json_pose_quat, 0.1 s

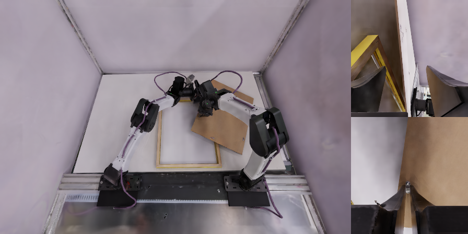R 354 -107 87, 40 13 -91, -19 -95 -23, 7. L 484 -148 76, 16 -97 -17, -13 -20 97, 65. Camera -120 10 856, 51 3 -86, 1 -100 -3
{"right": {"position": [0.354, -0.107, 0.087], "rotation": [0.093, -0.969, 0.118, -0.197], "gripper": 0.007}, "left": {"position": [0.484, -0.148, 0.076], "rotation": [0.634, 0.766, 0.003, 0.104], "gripper": 0.065}}

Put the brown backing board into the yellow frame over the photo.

{"right": {"gripper": 0.000}, "left": {"position": [0.481, -0.150, 0.070], "rotation": [0.627, 0.773, 0.013, 0.091], "gripper": 0.066}}
